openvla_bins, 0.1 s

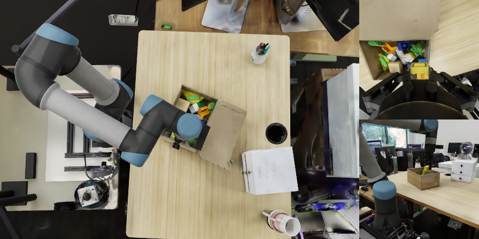R 3 53 1293, -10 12 99, -39 91 -15, 45. Camera 1436, 0 -16 -99

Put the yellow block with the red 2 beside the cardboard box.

120 140 126 128 128 128 14
